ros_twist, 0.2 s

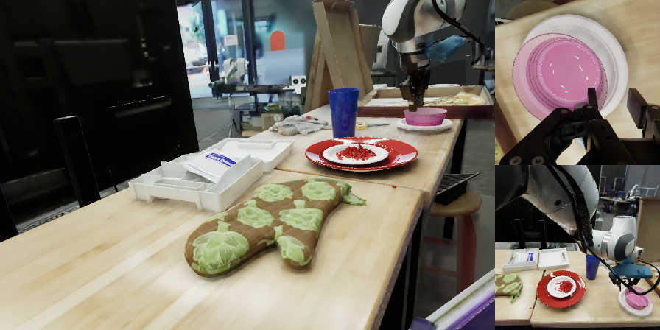R 477 -328 85, 2 -23 -97, -13 97 -23, 36. Camera -78 585 270, 82 -47 -32, -52 -85 -9

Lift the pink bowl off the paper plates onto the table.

twist: {linear: {x: 0.003, y: -0.013, z: -0.051}, angular: {x: 0.00, y: 0.00, z: 0.00}}
gripper: {position: 0.036}
